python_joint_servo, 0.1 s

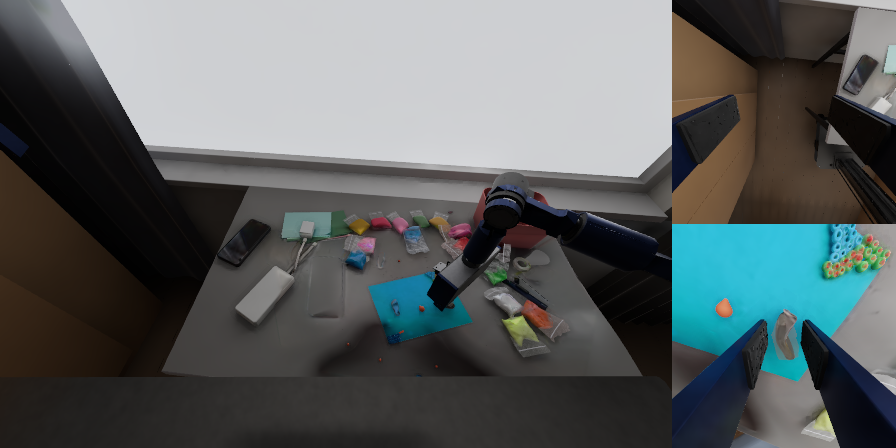R joints -31 57 19 -97 65 94 20, 419 -269 21, 0 0 -100, 62 -79 0, 31. L joints -166 -56 106 -74 -41 133 -5, 531 593 376, 18 0 -98, -1 -100 0, 86. Torso joints 478. Base. Head 0 49. Camera 117 -2 646, 66 0 -75, 0 -100 0
right.servo_j([-0.547, 0.991, 0.339, -1.688, 1.126, 1.635, 0.349])
right.gripper.move(0.031)
left.servo_j([-2.892, -0.985, 1.856, -1.298, -0.709, 2.321, -0.095])
left.gripper.move(0.086)
torso.move(0.478)
base.move(0.000, 0.000, 0.000)
head.move(0.000, 0.848)

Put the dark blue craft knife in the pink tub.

right.servo_j([-0.547, 0.991, 0.339, -1.689, 1.128, 1.640, 0.349])
right.gripper.move(0.032)
head.move(0.000, 0.846)
